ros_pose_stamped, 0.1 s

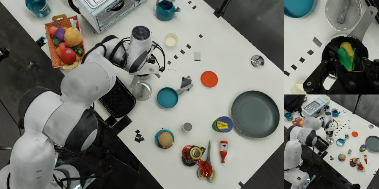R 660 -39 81, -2 -1 -100, -53 85 0, 44. Camera 306 -243 1179, 20 11 -97, 49 -87 0
pose: {position: {x: 0.6595, y: -0.0388, z: 0.0811}, orientation: {x: 0.276, y: -0.961, z: 0.003, w: 0.014}}
gripper: {position: 0.0438}

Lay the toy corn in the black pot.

pose: {position: {x: 0.6652, y: -0.0413, z: 0.0634}, orientation: {x: 0.280, y: -0.960, z: 0.001, w: 0.001}}
gripper: {position: 0.0044}
